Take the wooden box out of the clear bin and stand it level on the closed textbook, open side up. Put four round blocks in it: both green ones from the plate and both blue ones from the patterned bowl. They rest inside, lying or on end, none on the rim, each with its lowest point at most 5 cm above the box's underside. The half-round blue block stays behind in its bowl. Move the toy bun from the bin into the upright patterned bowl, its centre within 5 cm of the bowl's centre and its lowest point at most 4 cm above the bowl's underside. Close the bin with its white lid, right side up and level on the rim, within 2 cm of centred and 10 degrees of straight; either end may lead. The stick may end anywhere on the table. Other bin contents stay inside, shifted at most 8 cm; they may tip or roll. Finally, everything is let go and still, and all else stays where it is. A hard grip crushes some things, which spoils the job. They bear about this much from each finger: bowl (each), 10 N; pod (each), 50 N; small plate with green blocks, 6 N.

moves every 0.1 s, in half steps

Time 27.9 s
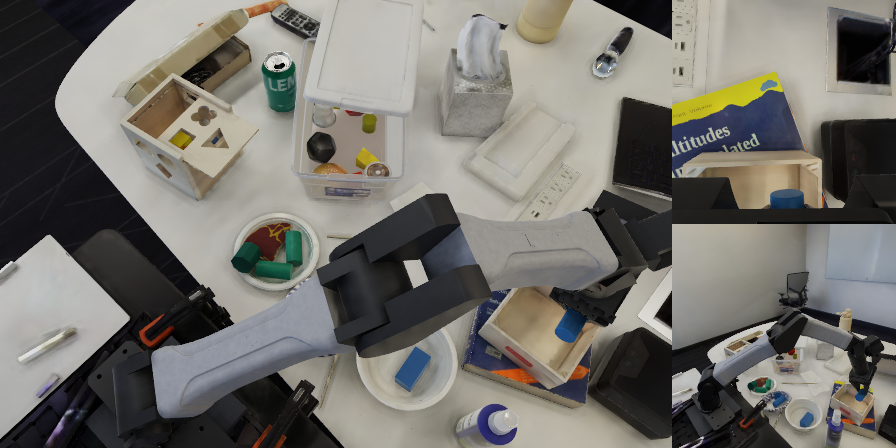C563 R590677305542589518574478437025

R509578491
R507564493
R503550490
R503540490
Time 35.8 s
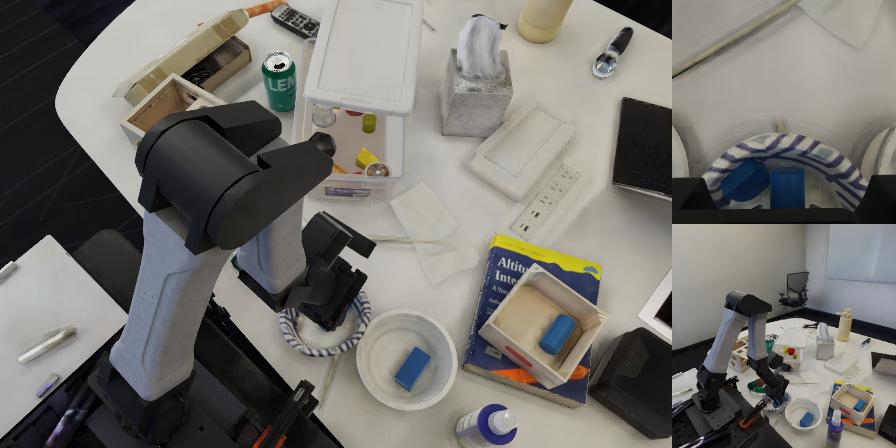C563 R500703311541589520575479437040

hold
hold
R498500498500502500472
R498500498500502500472
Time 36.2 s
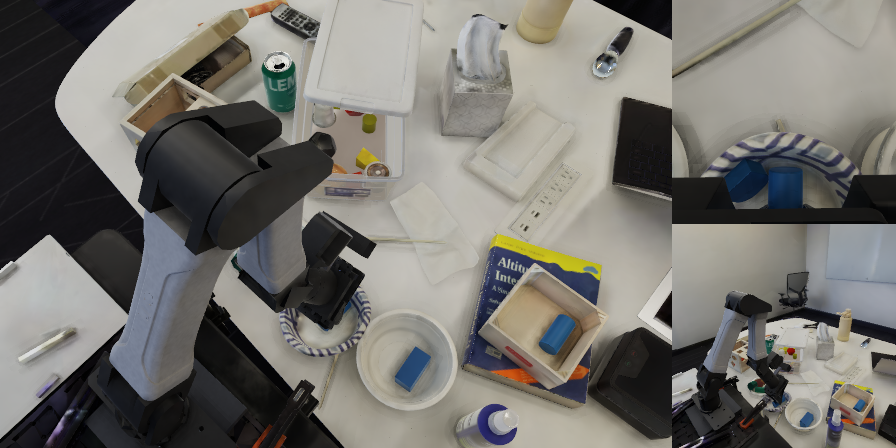C563 R500703311541589520575480437027

R498500498500502500485
R500500496498502500487
R500500496498502500487
R500500498498502500487
R506494503500502498490
R509486509504502496490
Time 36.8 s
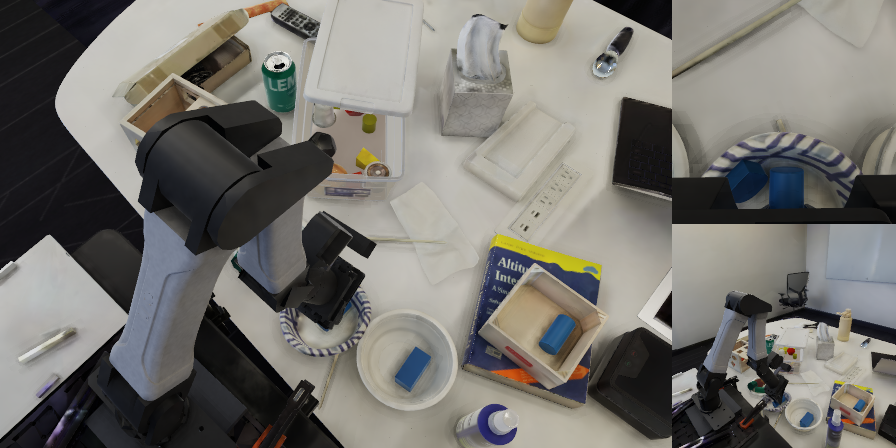C563 R500703311541589520575480437026

R499462512
R488438515502500496490
R516402522509500495490
R545378529515502494490
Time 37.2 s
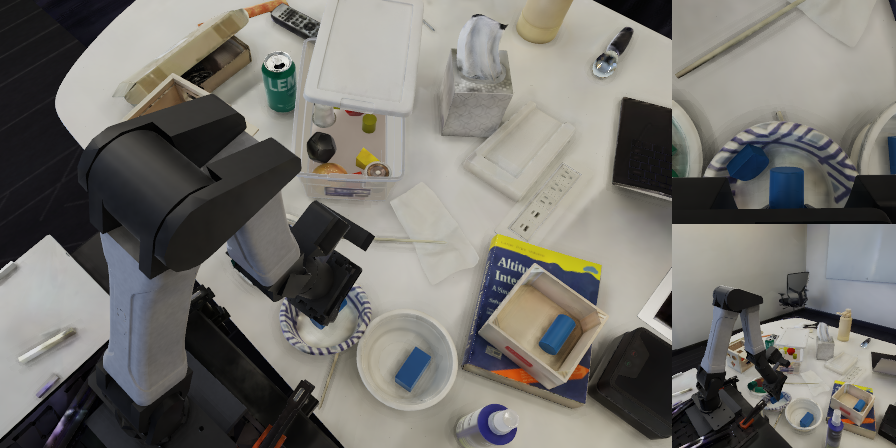C563 R498694310538591516575480437026

R596392523522502503490
R636410524525500509490
R657420518529494513490
R655422520530486516490
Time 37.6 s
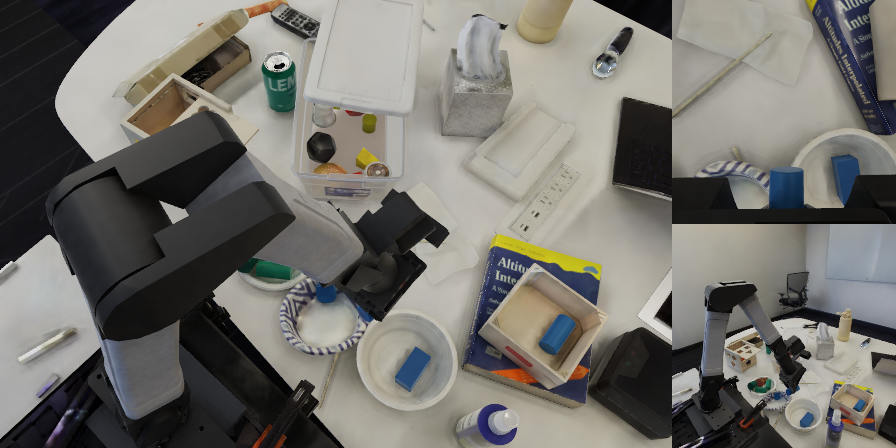C563 R520680308533592520570490429026

R654434522530482516490
R654444522530482516490
R656456522529484513490
R663464521529486511490
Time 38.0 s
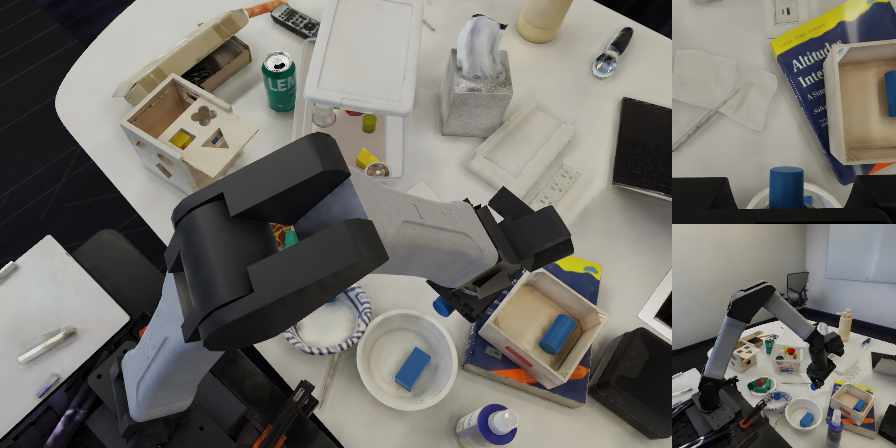C563 R543672308523593530570506429026

R665480517527488509490
R665494515527490507490
R635520514522490505490
R605540514518490502490
